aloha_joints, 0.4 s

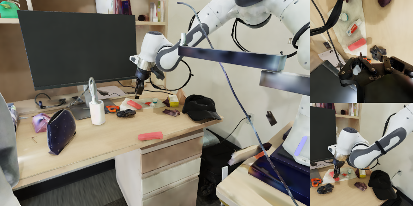R joints -21 51 39 -93 -54 149 -11, 740 178 105, 34 9 -94, -80 55 -24, 60. Camera -75 752 446, 70 -61 -37, -65 -76 0
[-0.362, 0.894, 0.680, -1.630, -0.934, 2.608, -0.201, 0.68]

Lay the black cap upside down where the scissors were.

[-0.383, 0.593, 0.619, -1.945, -1.120, 2.548, -0.255, 0.59]
